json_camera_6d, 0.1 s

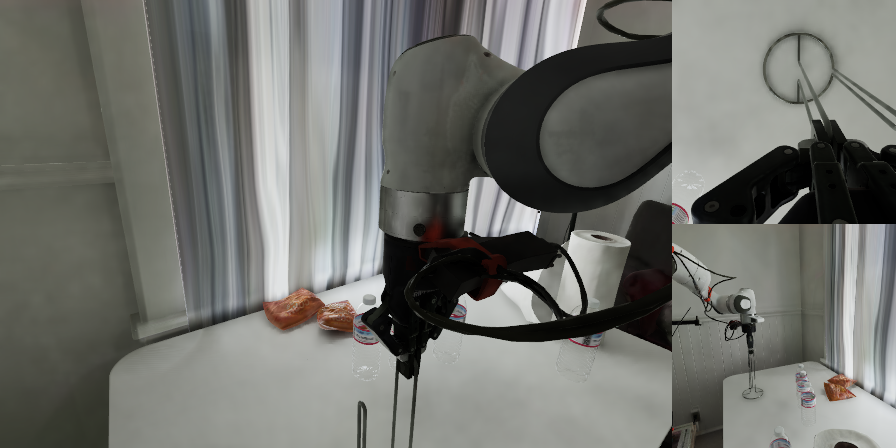R 88 169 393, 0 96 27, -86 13 -49, 6. Camera 547, 2 -95 -30
{"arm": {"position": [0.088, 0.169, 0.393], "rotation": [0.511, 0.235, -0.827, -0.860, 0.134, -0.493], "gripper": 0.006}}

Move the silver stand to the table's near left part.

{"arm": {"position": [0.089, 0.173, 0.395], "rotation": [0.504, 0.265, -0.822, -0.864, 0.140, -0.484], "gripper": 0.000}}
